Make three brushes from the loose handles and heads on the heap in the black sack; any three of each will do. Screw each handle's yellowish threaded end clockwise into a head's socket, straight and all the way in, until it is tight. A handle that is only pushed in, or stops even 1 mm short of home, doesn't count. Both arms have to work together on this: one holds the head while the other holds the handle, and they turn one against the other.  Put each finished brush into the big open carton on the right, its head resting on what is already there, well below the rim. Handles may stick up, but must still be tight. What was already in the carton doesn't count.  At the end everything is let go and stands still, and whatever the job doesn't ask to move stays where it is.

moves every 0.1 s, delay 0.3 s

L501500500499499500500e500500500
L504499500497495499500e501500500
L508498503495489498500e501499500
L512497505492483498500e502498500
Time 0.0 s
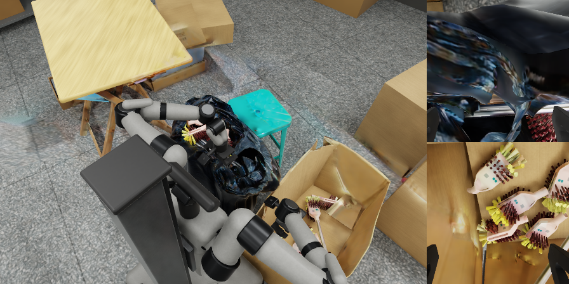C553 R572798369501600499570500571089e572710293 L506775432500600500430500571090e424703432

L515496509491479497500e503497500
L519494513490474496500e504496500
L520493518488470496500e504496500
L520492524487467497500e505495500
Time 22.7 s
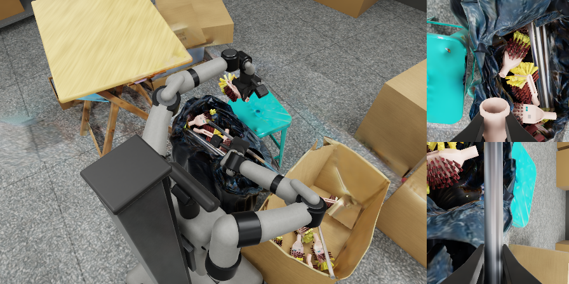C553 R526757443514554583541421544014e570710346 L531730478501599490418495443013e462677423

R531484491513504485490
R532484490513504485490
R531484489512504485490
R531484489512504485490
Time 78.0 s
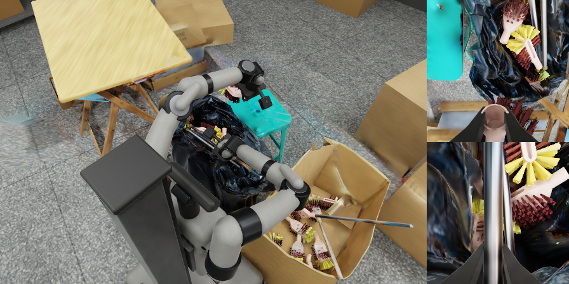C553 R508776451483581556563466569014e561711360 L531730478481596519419495442013e471670410

R527474493514502484490
R527473493514502484490e510501483
R528475493514503484490e512509482
R527477493514503486490
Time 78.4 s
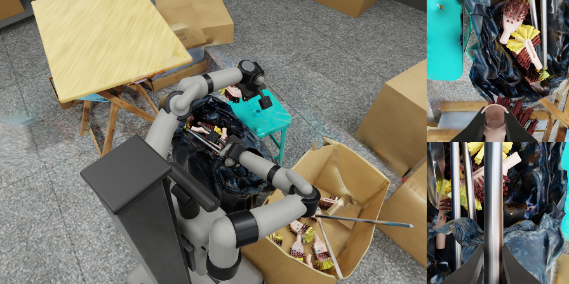C553 R518766446499571570556442560014e565705352 L531730478481596519419495442013e471670410

R528477493515502485490
R528478492514502486490e513522479
R528479492514503486490
R527480491513503486490
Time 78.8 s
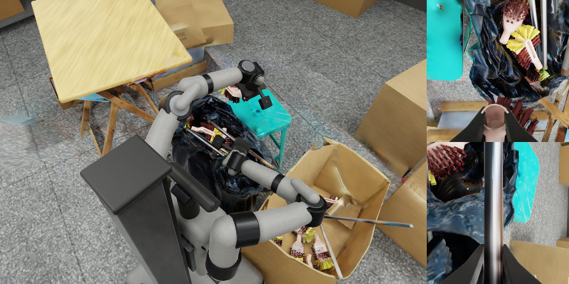C553 R529758443516555582541421546014e569707345 L531730478481596519419495442013e471670410

R527479491513503485490
R528477492514503485490
R528478491514502486490
R528478490514502486490
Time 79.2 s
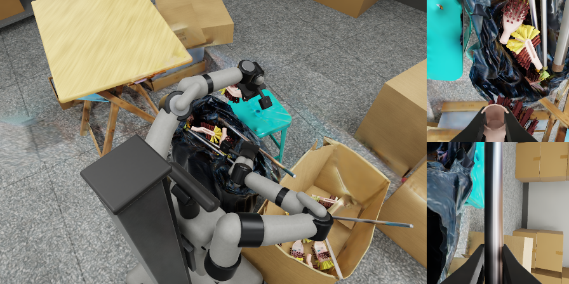C553 R539751440527535590523407529014e573713337 L531730478481596519419495442013e471670410

R528477490514503485490
R526477491514502485490
R526478491514502486490
R528479490514502486490
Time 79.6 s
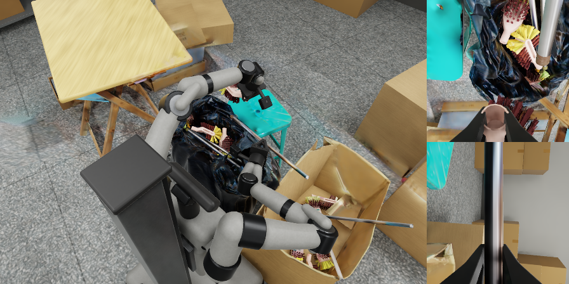C553 R551744437535512593503401511014e575716329 L531730478481596519419495442013e471670410

R529481490513503485490
R529477492514503485490
R521477495514502485490
R516480497514502485490
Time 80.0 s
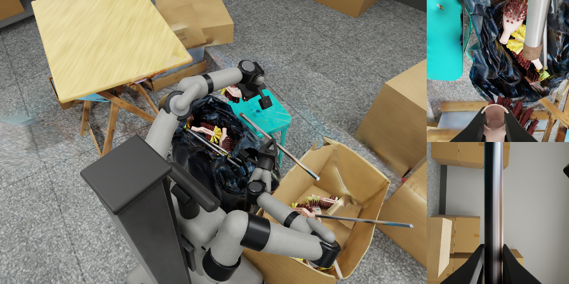C553 R559737433536488592483402494014e576721322 L531730478481596519419495442013e471670410

R507481501513500484490
R503480503513500484490
R497479505513499484490
R494478507513499484490
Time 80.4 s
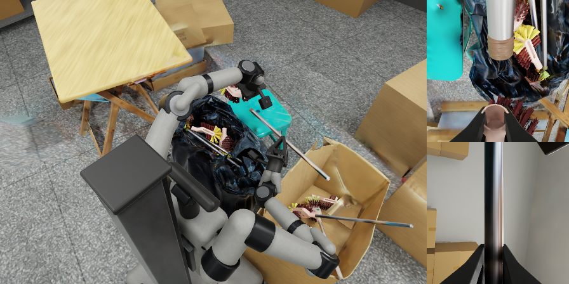C553 R567730431532462587459412476014e576730318 L531730478481596519419495442013e471670410

R495486507508499491490
R496492505504499498490e496521503
R496493504e495521500
R499495502
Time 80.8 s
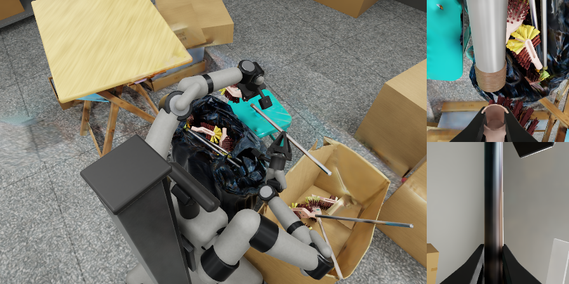C553 R566725433523446581444424466014e576737319 L531730478481596519419495442013e471670410

R497494503
R497490504
R498490503e495518501
R500492501e495517499
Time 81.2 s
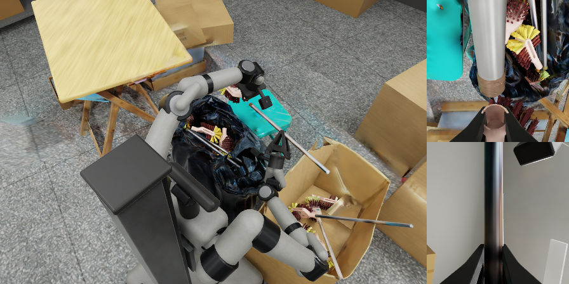C553 R565726435522446581444425465014e574743319 L531730478481596519419495442013e471670410

R502496499
R500496500
R500494500
R500494500
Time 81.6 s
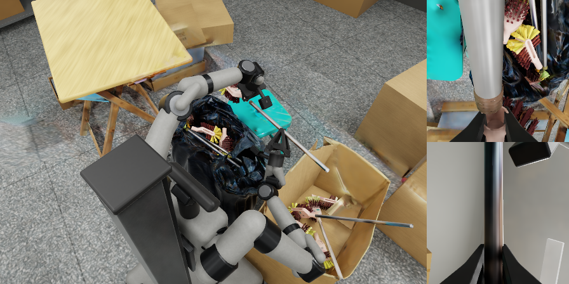C553 R564724436522444580443426464014e573747319 L531730478481596519419495442013e471670410

R500495500
R500496500
R501497500
R501497500
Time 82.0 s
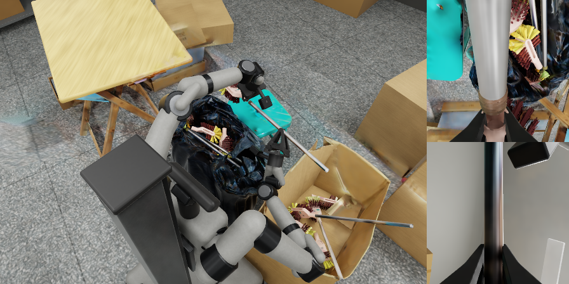C553 R564724436522444580444426464014e573747319 L531730478481596519419495442013e471670410

hold
hold
hold
L501500498500500500490
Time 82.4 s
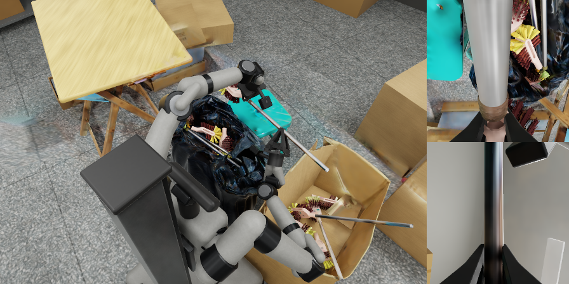C553 R564723436522444580444426463014e573747319 L531730478481596519419495442013e471670410

L502498497
L503497496
L504498496
L504498496
L503499495
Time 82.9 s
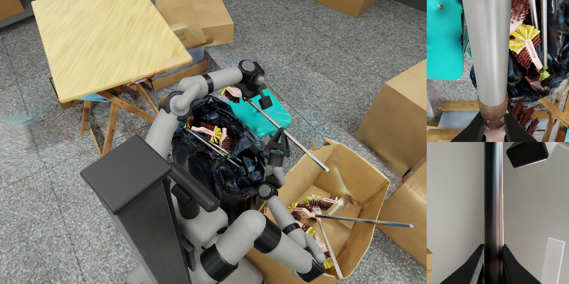C553 R564723436522444580444426463014e573747319 L532730478481596520418495442013e471669410

L503499494
L503499494
L504500493
L504501493e506498494
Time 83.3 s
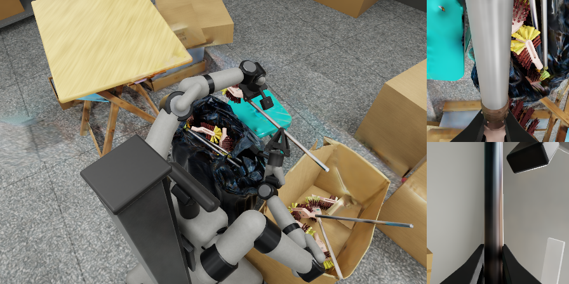C553 R564723436522444580444426463014e573747319 L532729477481596520418495443013e471669410

L503501494e506498494
L504499496
L504499497
L503499498
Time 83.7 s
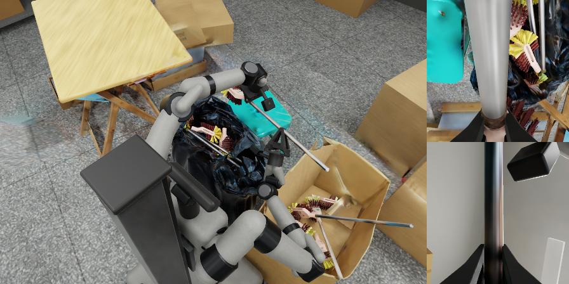C553 R564723436522444580444426463014e573747319 L533729475480596519419495442013e472669408

L502499499
hold
hold
hold
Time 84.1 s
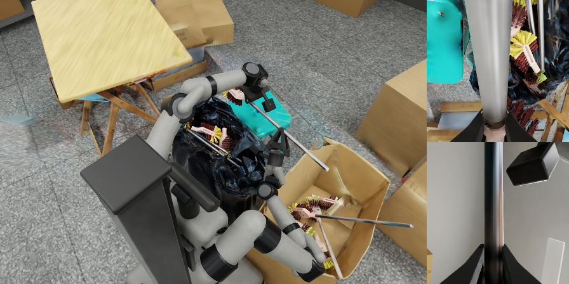C553 R564723436522444580444426463014e573747319 L534729474480596519419494442013e473668407

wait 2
R499501501495501507490 L500500501503500496490
R499502503490501514490 L501500501505500493490
R496501503488500517490 L498500499506500492490
R498501502488500516490 L499501498505500491490
R498501501488500516490 L500500498505499491490
R499501501488501516490 L500501498505499491490
R498501501488501516490 L500501497506500491490
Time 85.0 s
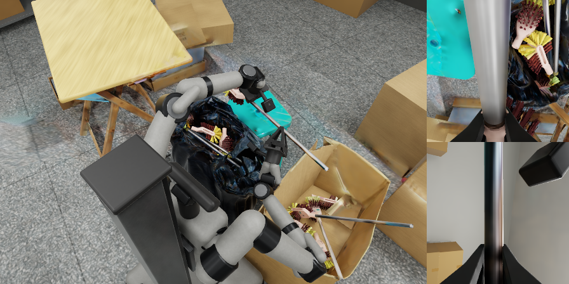C553 R564724437532459586459413474014e574745319 L535729475490596527418507443013e469666406

R498501501488500516490 L500502496505500491490
R499501500488500516490 L500502496505500491490
R500502500488500517490e505479504 L501501496505500491490e482499501
R499501500488500517490e505478505 L501500497506500491490e481499502
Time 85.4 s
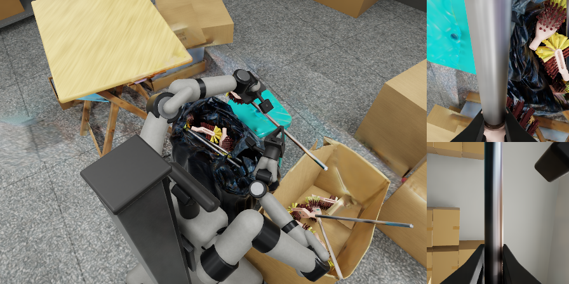C553 R564724437540483590481402490014e575741319 L535729475502593536421523443013e463664404

R499499501487500516490 L503500496506501490490
R499500500487500516490 L503500496506501491490
R499501500488500516490 L501500497505500491490
R498502500488500517490 L500500497505500491490
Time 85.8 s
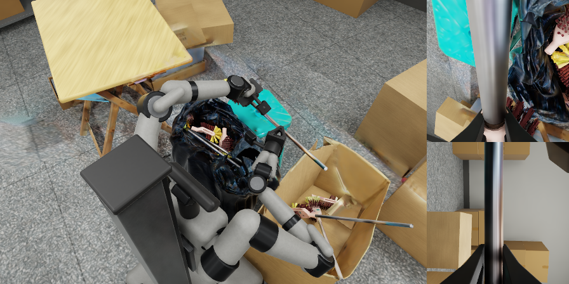C553 R564725438542508591505400507014e577735320 L535729476514589544426539446013e456663404

R497503500488500517490 L500501497506500491490
R497501500488501517490 L501500497506500491490
R497501500488501517490e502484512 L500501498506500491490e486504506
R496500501488500517490e502483512 L500500499506500491490e485505508
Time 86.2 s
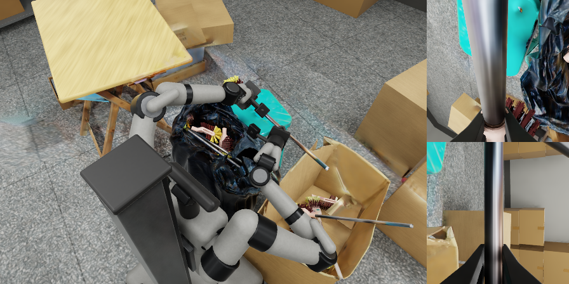C553 R564726437537536586530408525014e578730324 L536729475526581553432554451013e451663403

R497500501488500517490 L502501498506500490490
R497500501488500517490 L501501499506500491490
R497501501488500517490 L501501498506500491490
R496500501488500517490 L500502498506500491490
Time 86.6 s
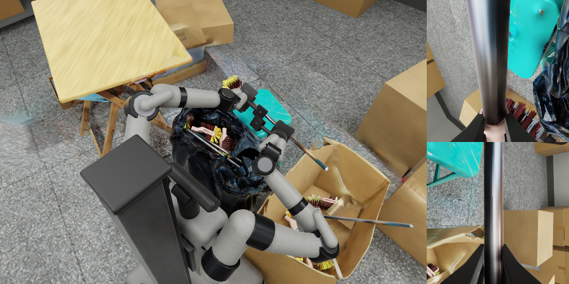C553 R564726437528555579549421537014e578726327 L536728475535573559440566455013e447664404

R496501500488500517490 L500502498506500491490
R497500500488500517490 L500502498505500491490
R497500500488500518490 L501502498505500491490
R496500500488500518490e497479509 L501502498506500491490
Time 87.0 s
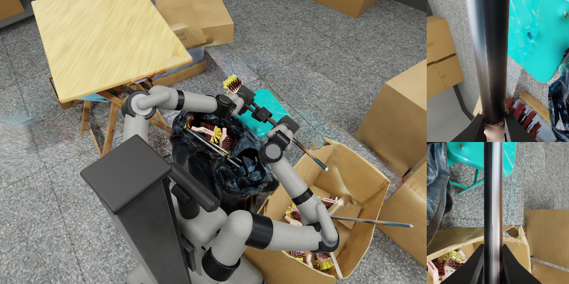C553 R564727437511574566568445550014e578721333 L536728475545560567450579463013e444666406

R496500500488501517490e496477508 L500502498506500491490
R496498500488500517490 L501501498506500491490e493511514
R496497500488500517490 L500501498506500490490e493513515
R497498500488500517490 L501502498506500490490
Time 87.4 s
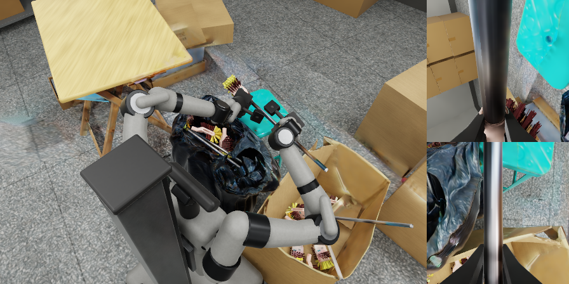C553 R563728436492585552578473556014e577715336 L537727476552547571461587471013e443668409

R497498501488500517490 L499504499505500491490
R497498500488500517490e490471508 L501503498505500491490
R496498500488500517490e488469508 L500504497505500491490e477544539
R497496500489501516490 L499505498505500491490
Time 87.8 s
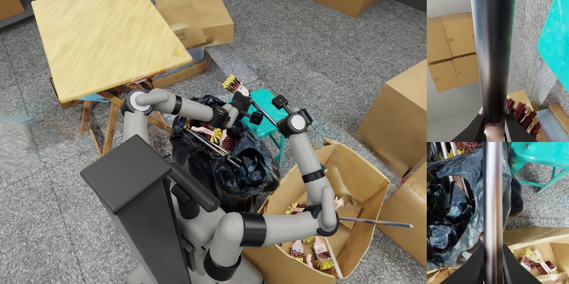C553 R563727436474588539582498557014e575708340 L537726476557534575473594479013e441673414

R496498501489500517490 L496509499504500491490
R495500501488500518490 L496512499504500492490
R495501500487500518490e464456520 L497511499504500492490
R497498500493501510490 L498508498502500495523
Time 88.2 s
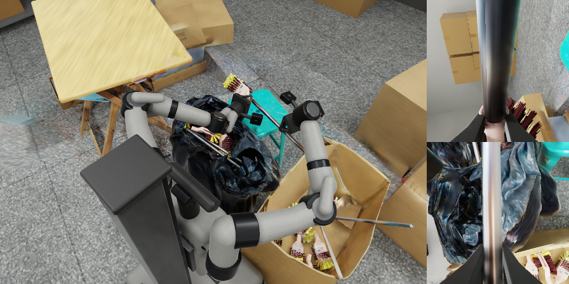C553 R563726436454585526580526555014e570698343 L537724476559518578486598488013e435687426

R498492502 L499503499501500498523
R499495503 L499499499501500500519
R499498501
R499498501
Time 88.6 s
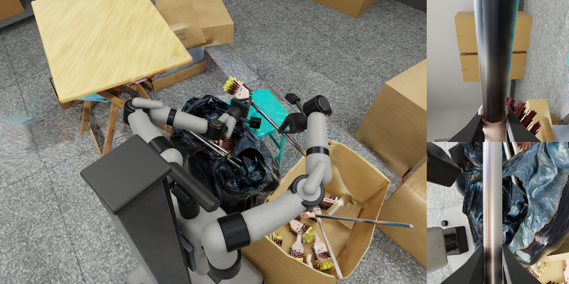C553 R562728435438577514572549549014e562688349 L537727475561510579495600491023e431702434

R500498501
R500498501
R499498501
hold
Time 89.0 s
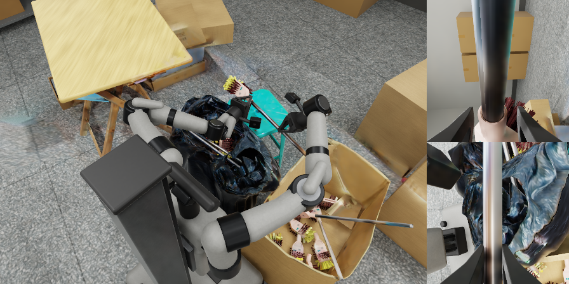C553 R562727435438577515573548549014e562688349 L537727475561509579495600492034e431702434

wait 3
R515501504502499496490
R529503509505499491490
R538504511507500489490
R525503507505500494490
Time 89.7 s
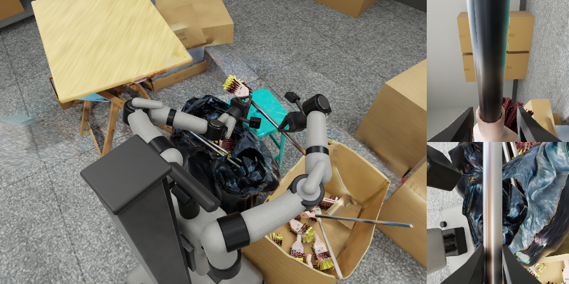C553 R563727436440578515573546550014e561687349 L537726475561509579495600493034e431702434

R524505496503500496490e499496496
R530506489503499495490e501495490
R539504484504500492490
R532500487504502494490
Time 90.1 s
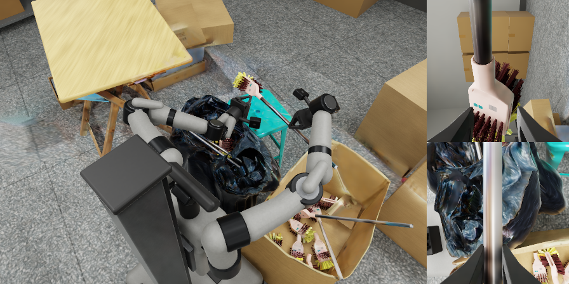C553 R573727440448582522577534554014e561687349 L537726475561509579495600493034e431702434

R527504480501501496490
R522507474501498496490
R525508468501497495490
R523507474e503495480
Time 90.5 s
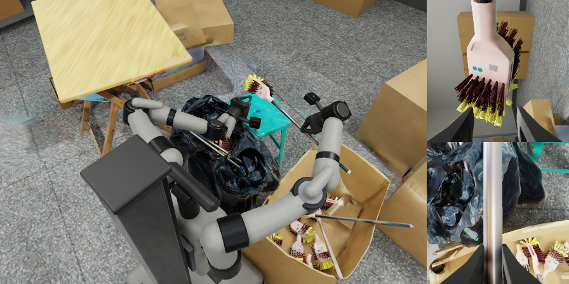C553 R584727435454585526579526555014e563686344 L537726475561509579495600493034e431702434

R520508473500500498490e501494480
R517507471500498497490
R520502466502498496490
R519502473501500497490
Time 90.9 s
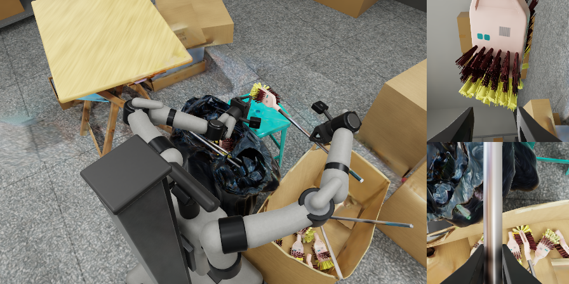C553 R591731425457587525579523558014e565685335 L537726475561509579495600493034e431702434

R517506472500500497490
R516508469500498496490
R519509463500498496490
R518505472
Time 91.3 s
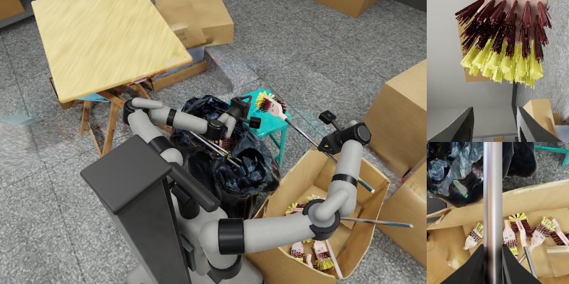C553 R597730416460588526578518559014e566684328 L537726475561509579495600493034e431702434

R516505473500500498490
R515508470500498497490
R519510463500498496490e495497477
R518508470e495496484
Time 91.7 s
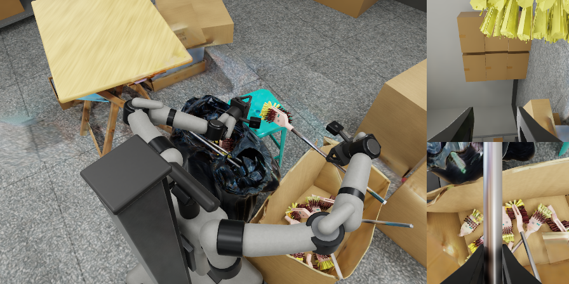C553 R603732405464589527578513562014e566683318 L537726475561509579495600493034e431702434

R516505472501500498490
R517501471502498497490
R520505463501498496490
R515507471
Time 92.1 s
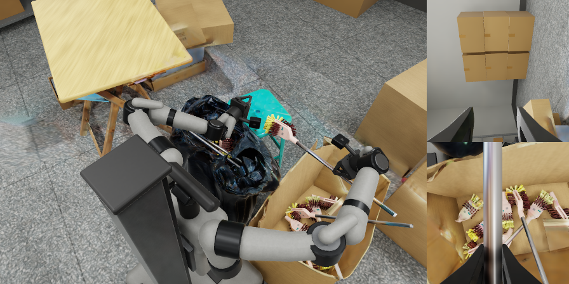C553 R607735395466591525576511563014e566683312 L537726475561509579495600493034e431702434

R513509471499499498490
R514510468500498498490
R519512460499498497490
R515510468
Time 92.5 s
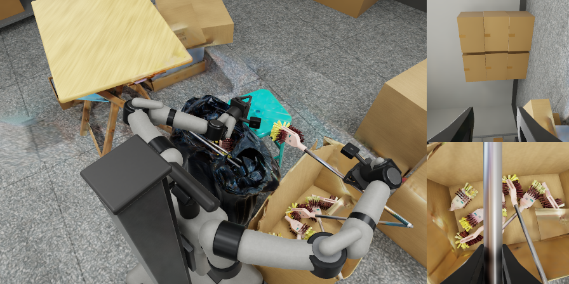C553 R614734385470591528575504566014e564683305 L537726475561509579495600493034e431702434

R513510470499500499490
R515509467500498498490
R519511459499499497490
R516510467
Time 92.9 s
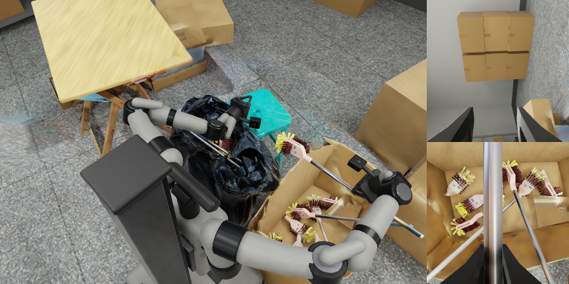C553 R619736375473592528573501568014e564684300 L537726475561509579495600493034e431702434

R513509470499499499490
R514510467500497498490
R518511459500499498490e498502494
R515507467e497500496
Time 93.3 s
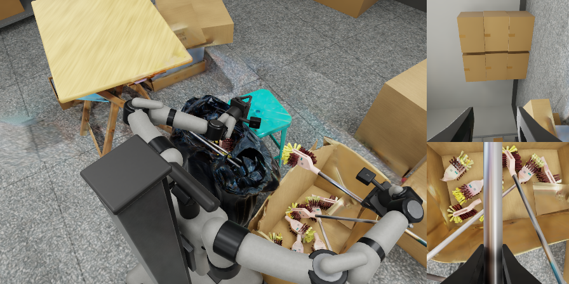C553 R625738365476593528572497569014e563684297 L537726475561509579495600493034e431702434

R512510471499500498490
R511511475501496496490
R516517465500497495490
R513516467
